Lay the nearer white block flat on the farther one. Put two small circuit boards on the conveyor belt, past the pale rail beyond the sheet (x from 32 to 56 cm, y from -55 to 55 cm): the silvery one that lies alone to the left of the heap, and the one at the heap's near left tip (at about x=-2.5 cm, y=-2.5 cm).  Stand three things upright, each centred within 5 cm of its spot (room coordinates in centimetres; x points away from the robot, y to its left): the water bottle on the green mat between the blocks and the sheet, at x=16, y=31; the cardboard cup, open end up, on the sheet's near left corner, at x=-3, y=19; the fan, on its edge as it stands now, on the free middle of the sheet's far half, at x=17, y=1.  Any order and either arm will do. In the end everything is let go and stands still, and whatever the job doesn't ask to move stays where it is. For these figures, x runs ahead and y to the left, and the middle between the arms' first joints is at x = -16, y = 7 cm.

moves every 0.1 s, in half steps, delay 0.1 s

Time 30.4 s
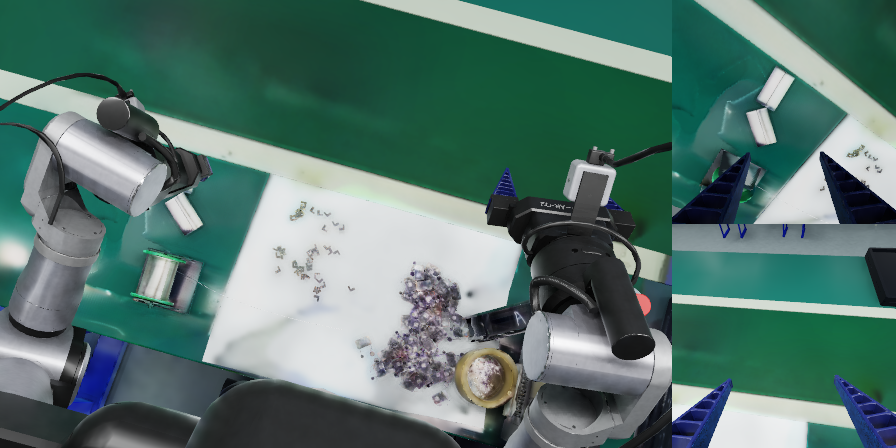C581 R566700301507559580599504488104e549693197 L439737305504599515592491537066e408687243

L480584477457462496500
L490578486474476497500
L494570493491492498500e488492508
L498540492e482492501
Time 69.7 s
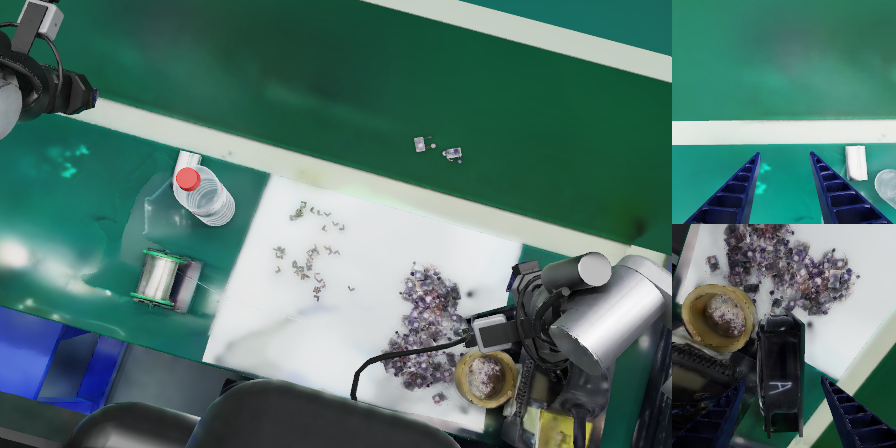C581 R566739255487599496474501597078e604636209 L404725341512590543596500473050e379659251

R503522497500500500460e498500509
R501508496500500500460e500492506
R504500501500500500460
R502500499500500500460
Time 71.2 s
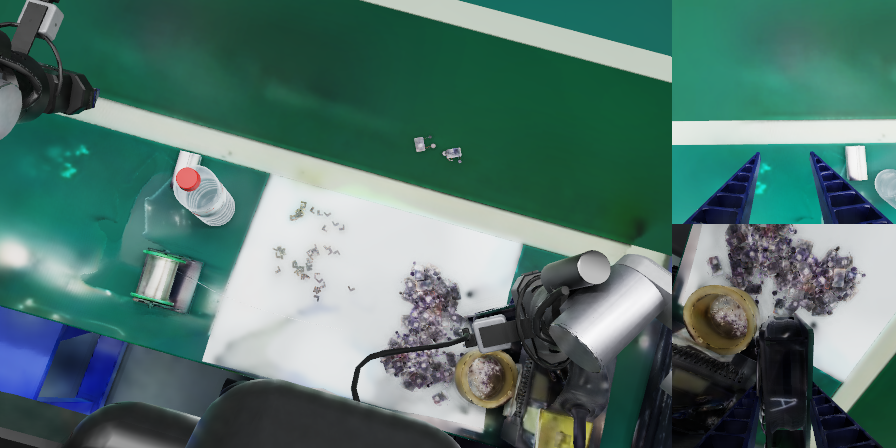C581 R566739256487599494477503597043e603636212 L404725341512590543596500473050e379659251

R467488619502522501460
R462496618502524499490
R431498596502526499490
R407496574502526499490
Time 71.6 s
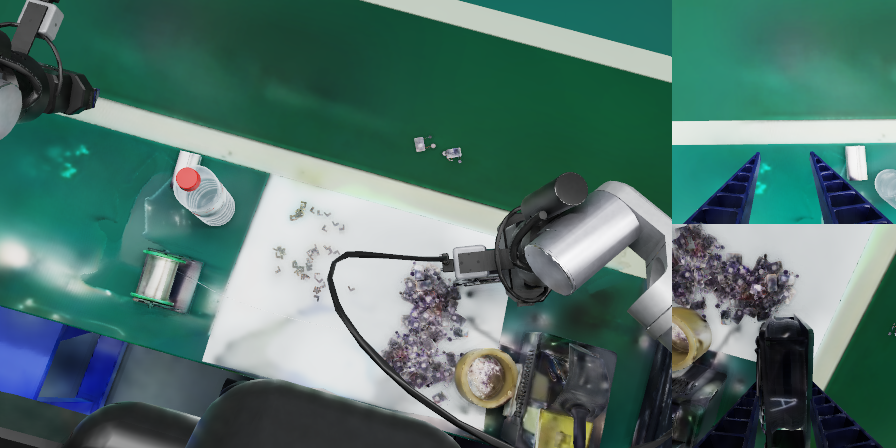C581 R558737277486599497493502600043e596642226 L404725341512590543596500473050e379659251

R387496546502520501490
R386496532502520499490
R387498521500512500490
R387498521
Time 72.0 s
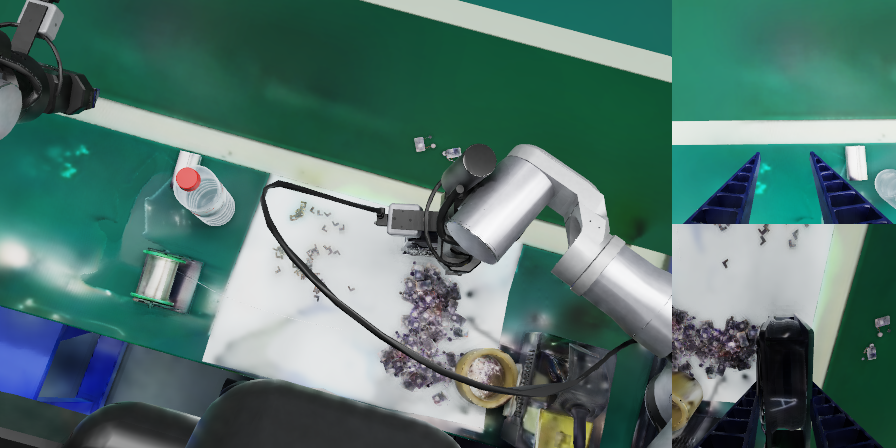C581 R536737285486599500509502600043e584648239 L404725341512590543596500473050e379659251

R421514515
R449528511
R481530506
R490524503
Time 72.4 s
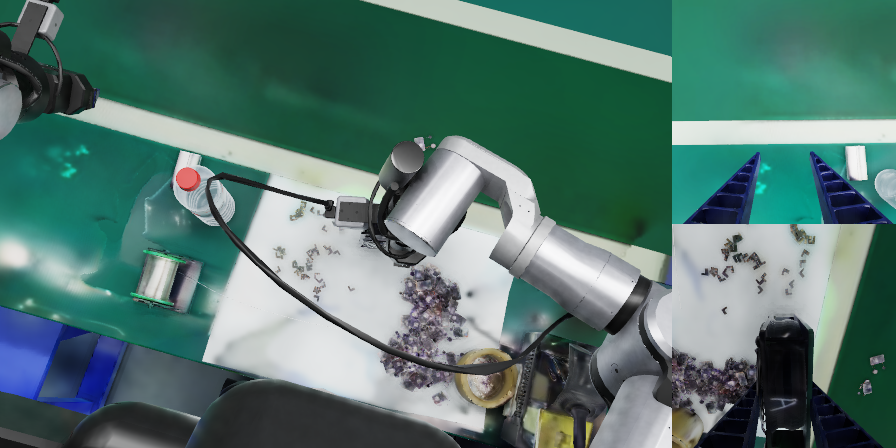C581 R522741288486599500510501600043e574652246 L404725341512590543596500473050e379659251

R499514502500500500527e494516495
R498506501500500500527e496512495
R498502499500500500523
R498500499500500500505
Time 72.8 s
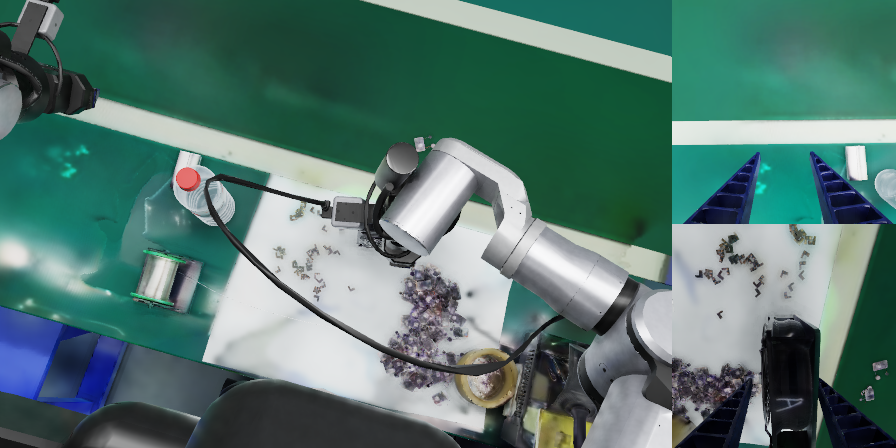C581 R521743288486599500509501600066e572654245 L404725341512590543596500473050e379659251

hold
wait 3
R500474500
R500448500
R512420490501500502500
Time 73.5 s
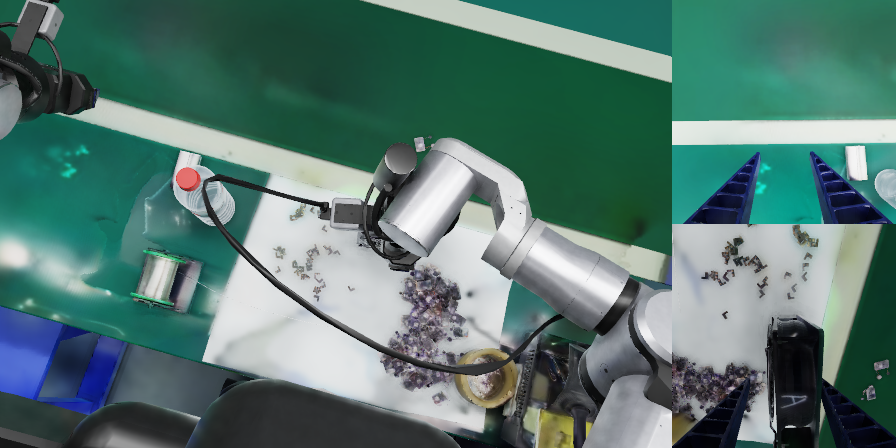C581 R521740288486599500510502600069e574653245 L404725341512590543596500473050e379659251

R524406474501500504500
R549440446504500505495
R564478422503500510495
R575508400498502509489e589498394
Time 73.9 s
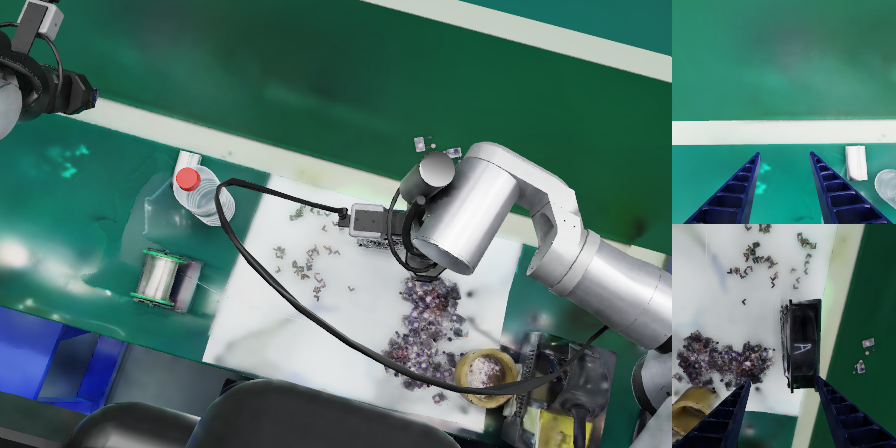C581 R528726280483599501510501599066e585646238 L404725341512590543596500473050e379659251

R571510404500502508492e577494387
R569514402501502510487
R572514405501502510491
R574520405500504508487
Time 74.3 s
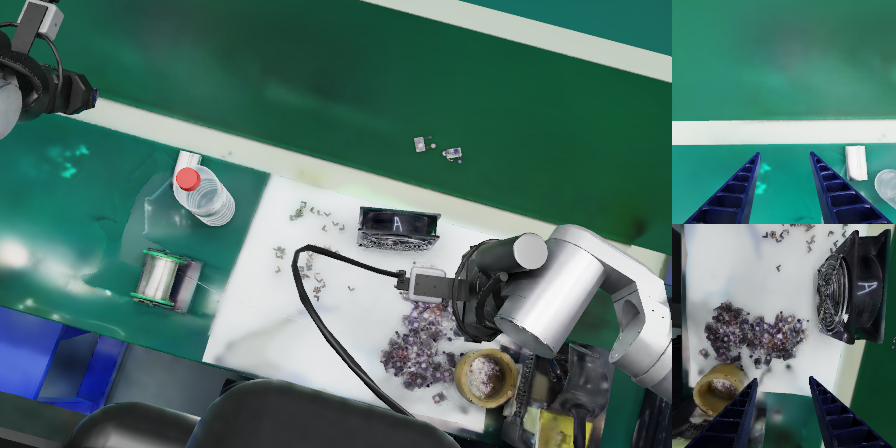C581 R543729261476597502512501599051e600642216 L404725341512590543596500473050e379659251

R574526407500504508492
R566550422498504509495
R559572440498504509500
R545576462
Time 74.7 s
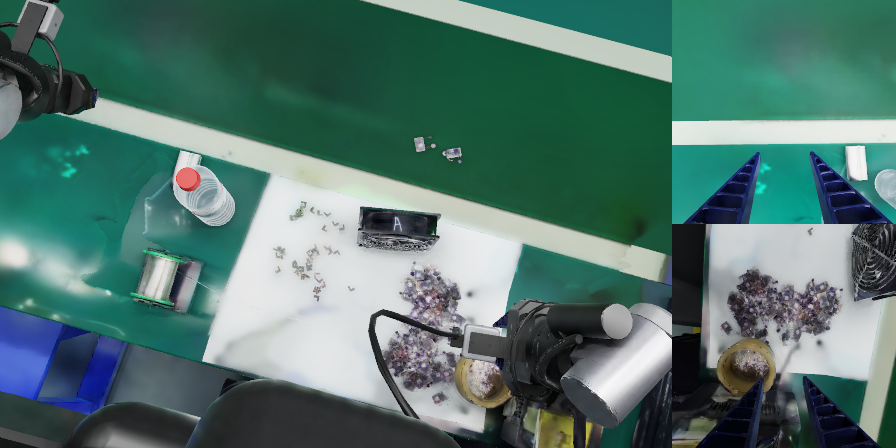C581 R556736245470595504513500599041e607633197 L404725341512590543596500473050e379659251

R535568479
R513536494
R507512496
hold
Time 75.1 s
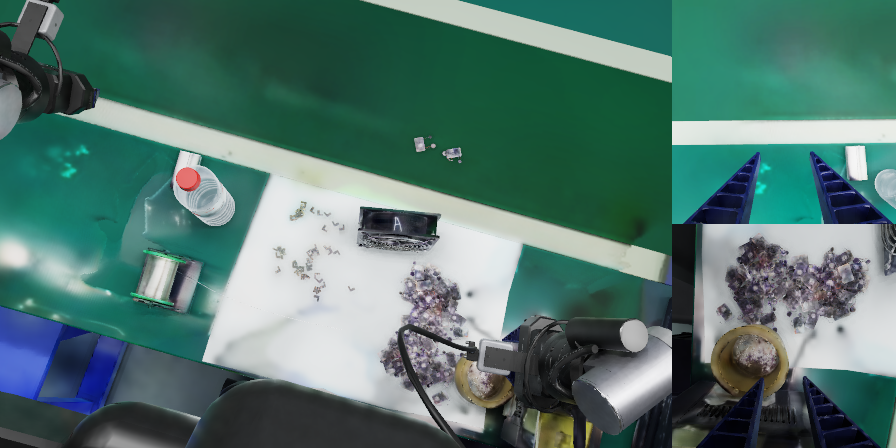C581 R562746241469595503514501599041e606637195 L404725341512590543596500473050e379659251

hold
R496528501
R490554503
R486558496
R489548497
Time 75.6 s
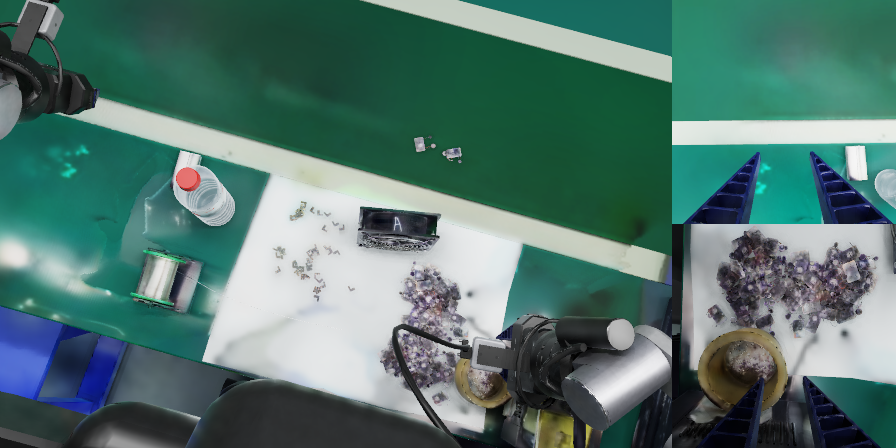C581 R560753242469595504514501599041e605641196 L404725341512590543596500473050e379659251

R493526498500502500460
R498508499500502500460
R502502499500500500474
R502500499500500500489
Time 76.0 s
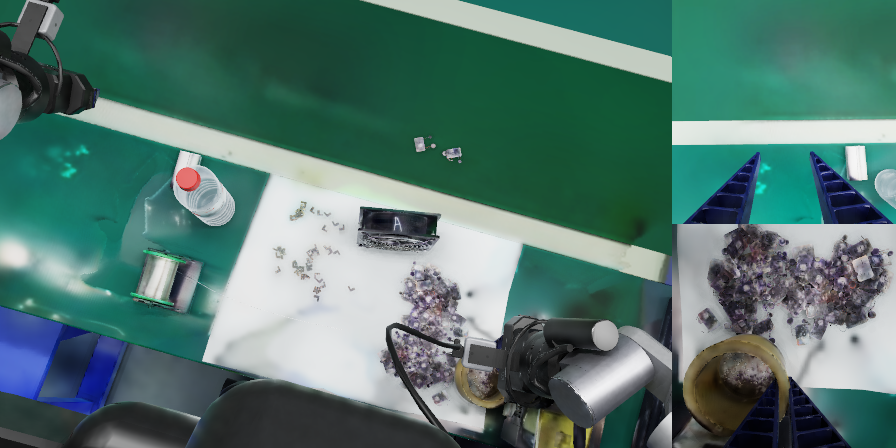C581 R559757242469595504515501599011e604645196 L404725341512590543596500473050e379659251

R502500499500500500489
R502500499500500500489
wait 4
R498474499
R494446500
R445448512
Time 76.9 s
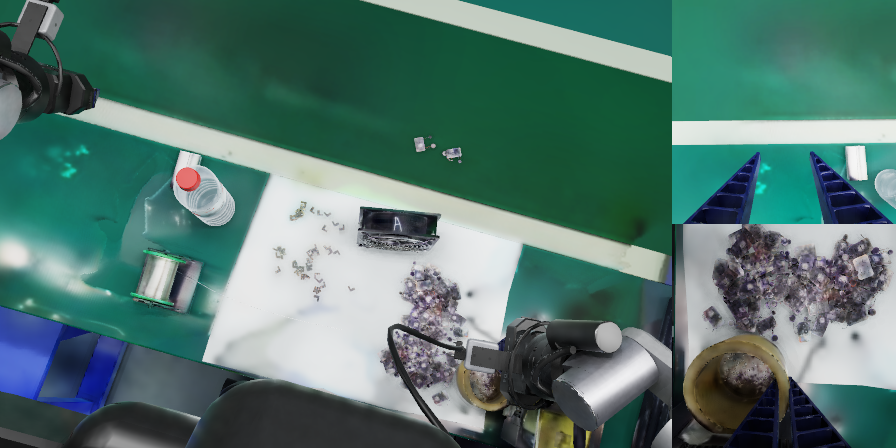C581 R560754241469595503515502599011e604645196 L404725341512590543596500473050e379659251

R402464521
R369482522
R368494525
R365498522501500502490
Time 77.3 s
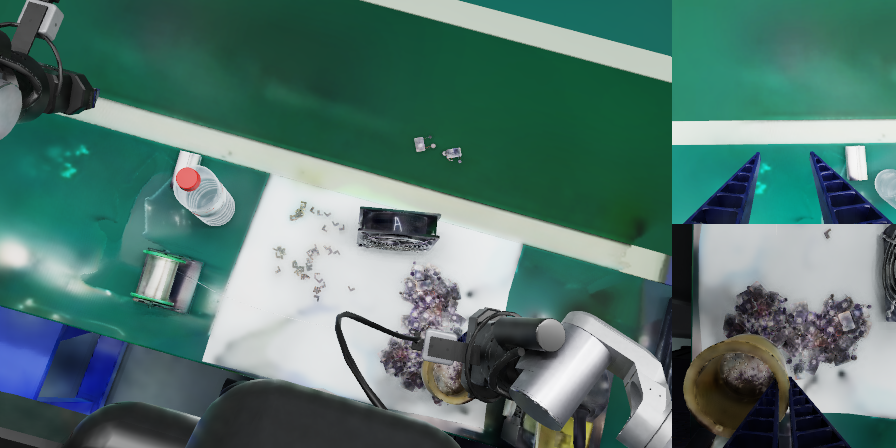C581 R541749245470595504516501599011e601650202 L404725341512590543596500473050e379659251

R368498521
R368498521
R371500522e410582554
R373500521501500502490e400574551
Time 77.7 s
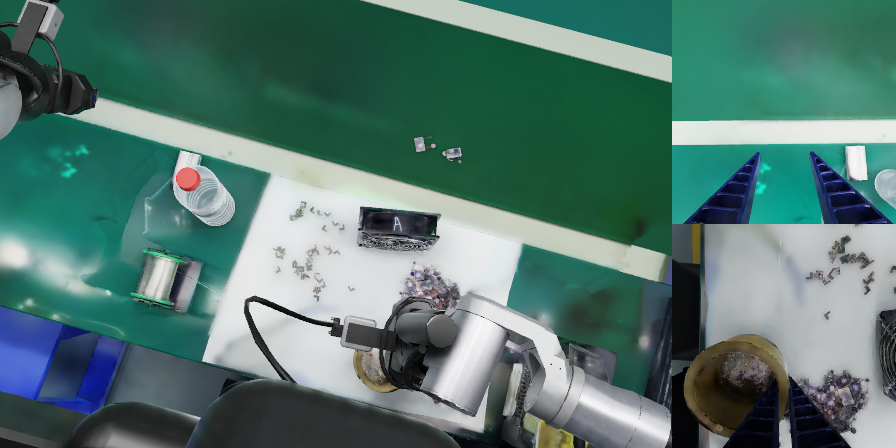C581 R515749249470595504516501599011e587667214 L404725341512590543596500473050e379659251

R371500522
R373502523500502500490
R373502523
R377502520
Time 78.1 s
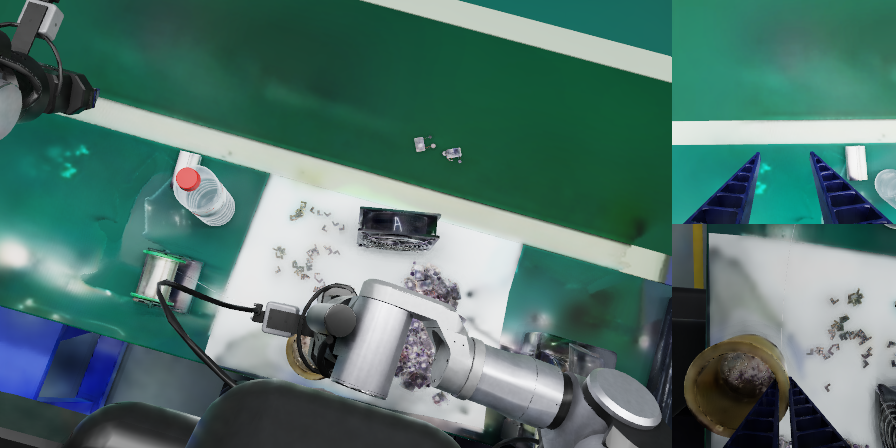C581 R489750254469595504518501598011e566678225 L404725341512590543596500473050e379659251

R379502520
R409518517
R439536512
R475540506
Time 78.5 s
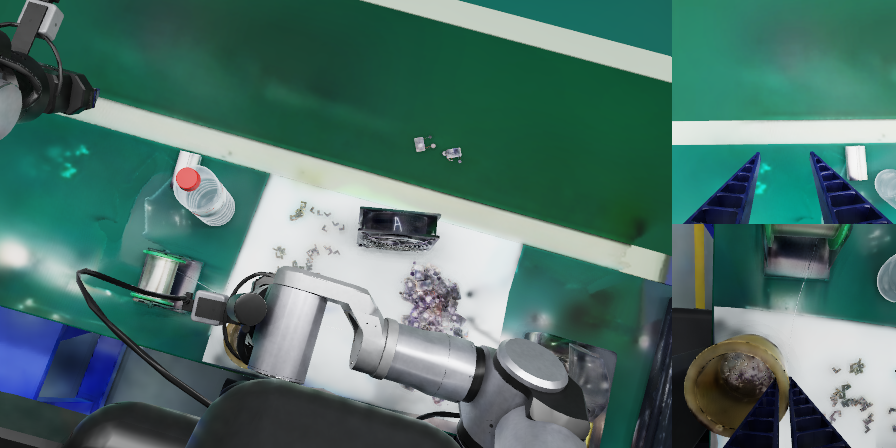C581 R467752257469595505517501598011e546681231 L404725341512590543596500473050e379659251

R488528502
R498516501500502500522
R497504497500500500522e502490514
R497500497500500500518e505490515
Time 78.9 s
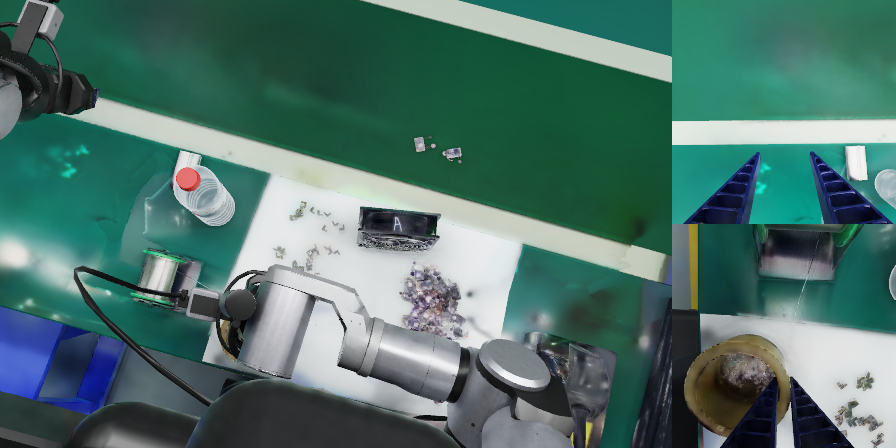C581 R465757258469595505518501598022e543682231 L404725341512590543596500473050e379659251

hold
hold
hold
hold
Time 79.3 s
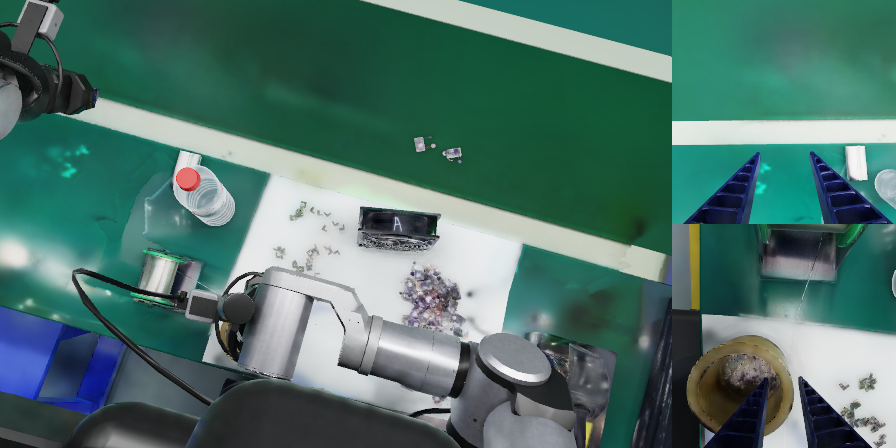C581 R465758258469595505518501598032e544680233 L404725341512590543596500473050e379659251

hold
R506476498
R514452498
R527424498
R535408498
R544402499
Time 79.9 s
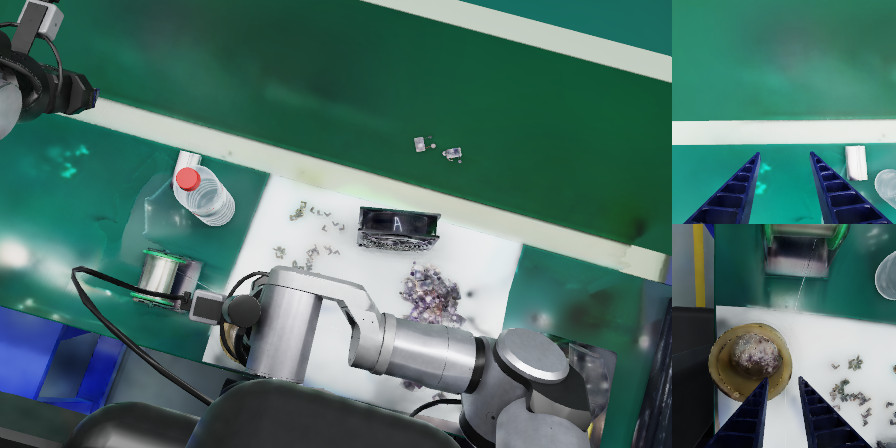C581 R469747256470595504518501598032e548678235 L404725341512590543596500473050e379659251

R548404498e554460528
R544424499e548458529
R535440504
R519468501
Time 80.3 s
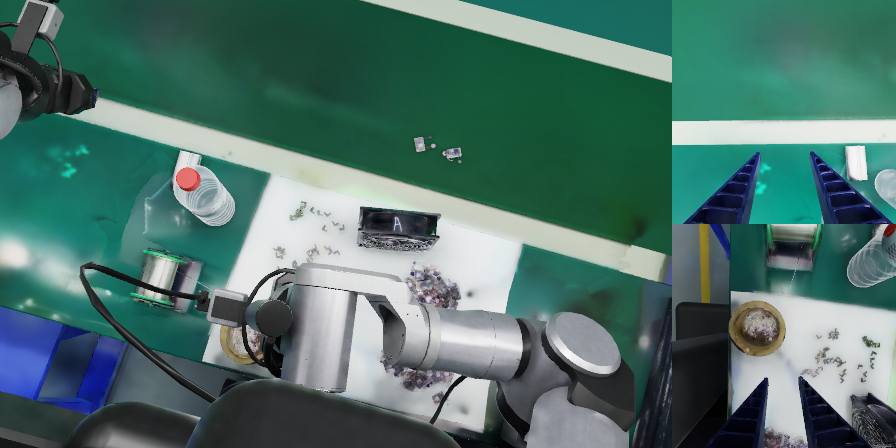C581 R479730256469595504518501598032e557672239 L404725341512590543596500473050e379659251

R505488503
hold
hold
hold
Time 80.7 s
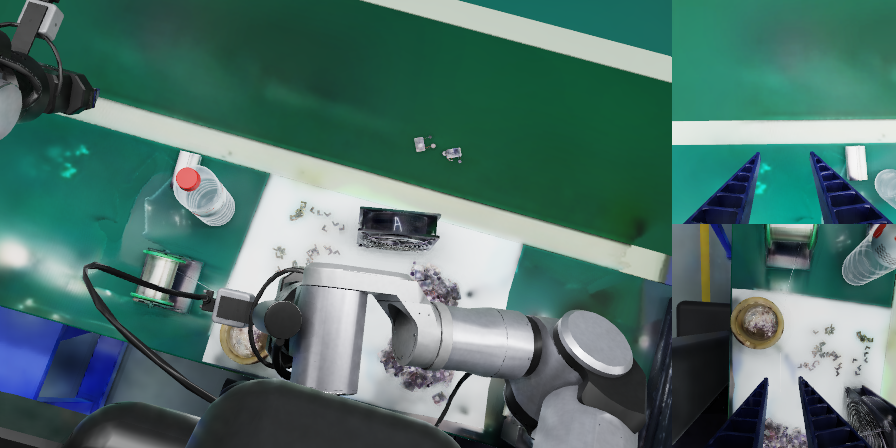C581 R480727256469595505518501598032e559671240 L404725341512590543596500473050e379659251

hold
hold
hold
hold
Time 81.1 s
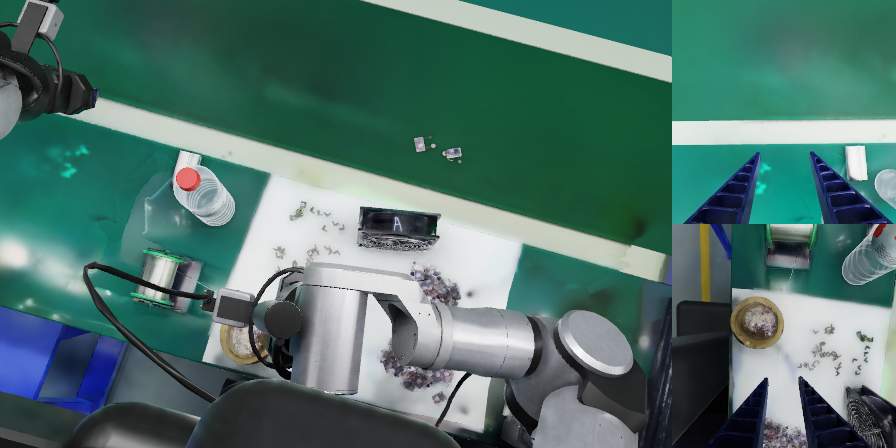C581 R480727256469595505518501598032e559671240 L404725341512590543596500473050e379659251

hold
hold
hold
hold
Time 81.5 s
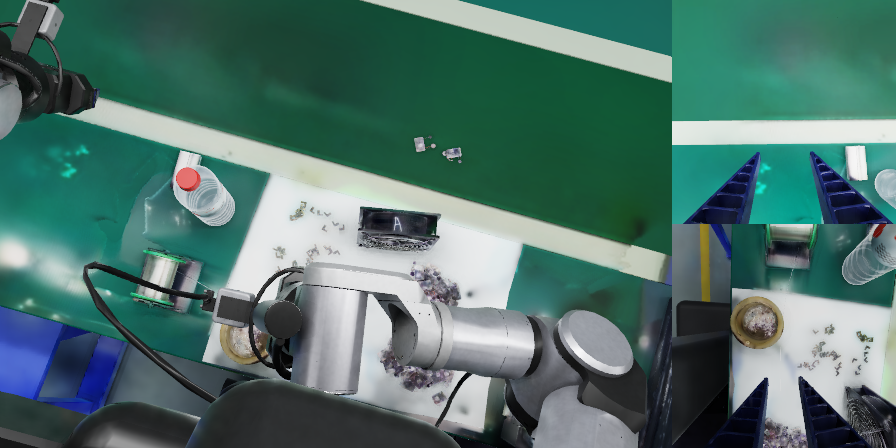C581 R480727256469595505518501598032e559671240 L404725341512590543596500473050e379659251

hold
hold
hold
hold
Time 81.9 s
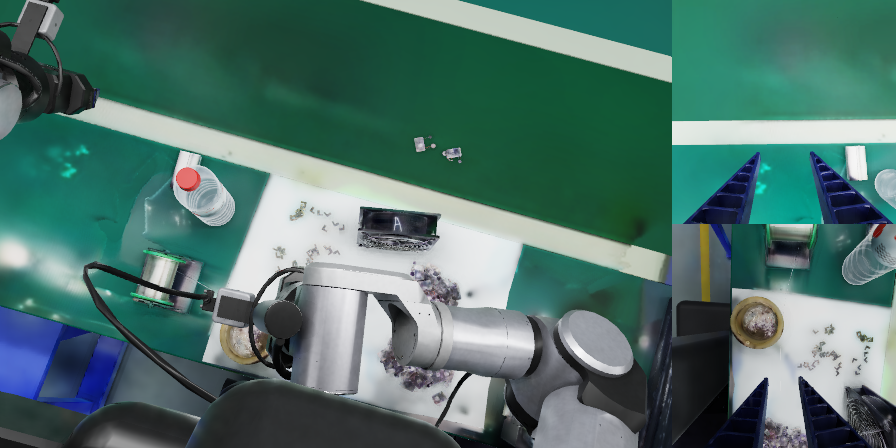C581 R480727256469595505518501598032e559671240 L404725341512590543596500473050e379659251

done
